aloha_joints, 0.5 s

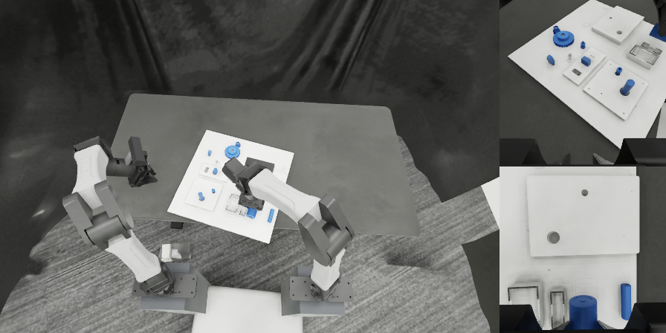R joints 44 105 78 -58 16 59, 248 -25 62, 26 -14 -96, -29 -96 6, 29. L joints 29 107 84 -75 49 100, 332 322 106, 30 -70 -65, -92 -39 1, 26. Camera -92 -14 961, 49 0 -87, 2 -100 1
[0.514, 1.869, 1.468, -1.301, 0.856, 1.737, 0.35, 0.772, 1.830, 1.363, -1.012, 0.278, 1.037, 0.39]

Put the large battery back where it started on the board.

[0.514, 1.869, 1.468, -1.301, 0.856, 1.737, 0.34, 0.737, 1.758, 1.224, -0.875, 0.264, 1.002, 0.00]
